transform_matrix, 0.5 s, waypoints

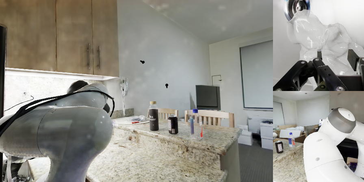R -117 644 109, -46 17 -87, 85 -21 -48, 50. Camera -87 -350 569, 71 70 3, 70 -71 -4
matrix: 0.267 0.849 -0.456 -0.117 0.962 -0.210 0.173 0.644 0.051 -0.485 -0.873 0.109; gripper: 0.050

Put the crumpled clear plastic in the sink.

matrix: 0.403 0.597 -0.694 -0.123 0.909 -0.353 0.224 0.638 -0.111 -0.721 -0.684 0.158
